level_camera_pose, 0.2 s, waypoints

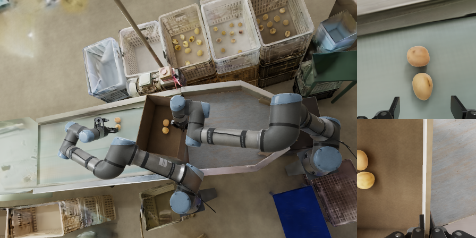R -362 1413 300, -16 96 -23, 98 12 -18, 5. L -904 1555 362, 3 94 34, 100 0 -9, 68. Camera 1607, -26 94 24, 96 27 0
R409853325484596477598512482005 L274889340503594534600500491068

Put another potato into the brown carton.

R409853325484596477598512482000 L275900345503594534600500491068
